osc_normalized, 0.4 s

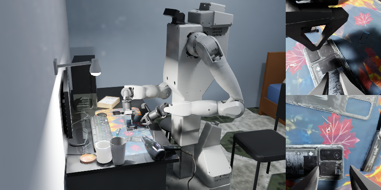R 472 67 55, 1 24 -97, 98 -20 -4, 45. L 387 79 51, 67 -47 -58, -60 -79 -6, 16. Camera 950 1706 879, -31 -89 -34, -94 33 0

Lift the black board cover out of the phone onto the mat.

[-0.003, 0.050, -0.063, -0.002, -0.017, 0.007, -0.01, 0.011, -0.003, -0.094, 0.000, -0.020, 0.009, 0.63]
